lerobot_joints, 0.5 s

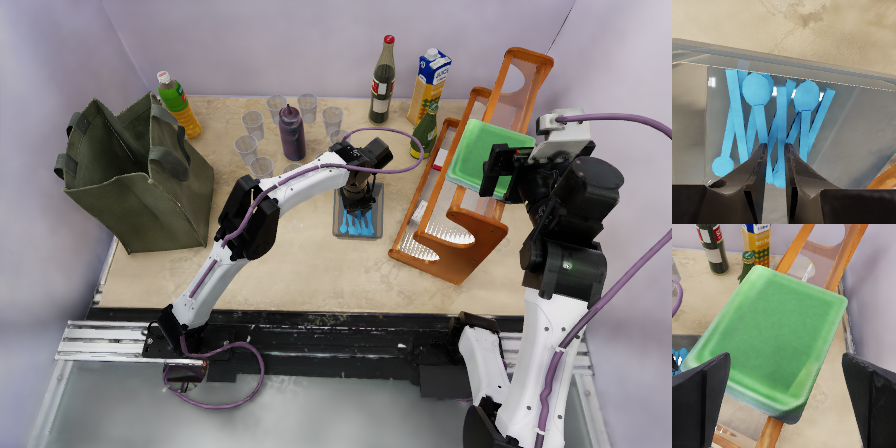R joints -15 43 68 -38 -13 -8, 254 -336 369, 97 -3 -24, 0 -100 9, 90. L joints -47 142 126 -61 -9 -61, 346 -81 28, 26 -5 -96, 23 -97 12, 13. Camera -144 -34 890, 46 1 -89, 2 -100 0
{"right_j1.pos": -14.6, "right_j2.pos": 43.0, "right_j3.pos": 68.1, "right_j4.pos": -38.2, "right_j5.pos": -12.6, "right_j6.pos": -8.2, "right_grip.pos": 100, "left_j1.pos": -47.3, "left_j2.pos": 141.7, "left_j3.pos": 125.6, "left_j4.pos": -60.5, "left_j5.pos": -9.2, "left_j6.pos": -61.1, "left_grip.pos": 15}

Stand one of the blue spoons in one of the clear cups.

{"right_j1.pos": -14.6, "right_j2.pos": 43.0, "right_j3.pos": 68.1, "right_j4.pos": -38.2, "right_j5.pos": -12.6, "right_j6.pos": -8.2, "right_grip.pos": 100, "left_j1.pos": -47.0, "left_j2.pos": 140.9, "left_j3.pos": 122.7, "left_j4.pos": -57.0, "left_j5.pos": -8.7, "left_j6.pos": -61.0, "left_grip.pos": 13}
